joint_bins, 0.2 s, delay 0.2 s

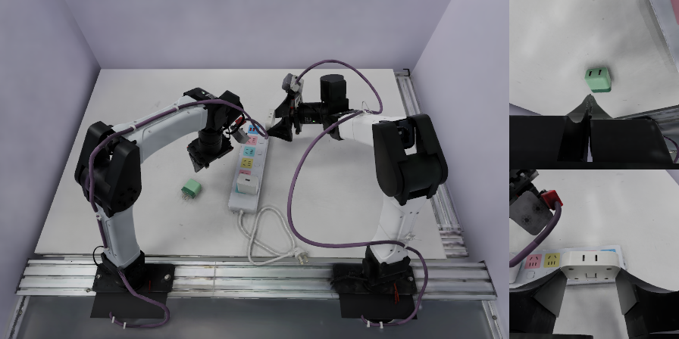R joints 15 111 65 17 -61 -23, 410 -52 122, 19 95 -23, 98 -21 -5, 65. L joints -35 111 88 -69 -10 15, 283 150 85, 7 15 -99, -76 -63 -15, 0. Camera -148 -24 836, 49 2 -87, 1 -100 -2

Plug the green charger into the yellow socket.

128 127 128 126 128 126 71 132 130 128 127 130 124 0
